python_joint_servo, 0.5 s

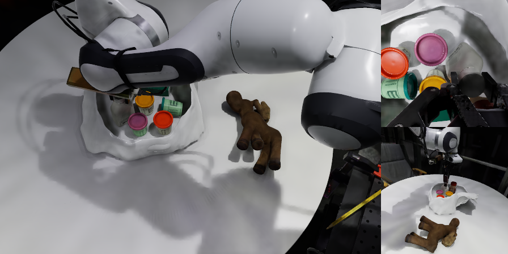R joints 12 62 -16 -59 18 121 70, 778 42 105, 1 3 -100, 97 26 2, 32. Camera 349 443 929, 25 -43 -87, -87 -49 0
arm.servo_j([0.211, 1.091, -0.284, -1.034, 0.308, 2.117, 1.223])
arm.gripper.move(0.032)

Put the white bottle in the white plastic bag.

arm.servo_j([0.213, 1.084, -0.298, -1.049, 0.293, 2.110, 1.220])
arm.gripper.move(0.000)
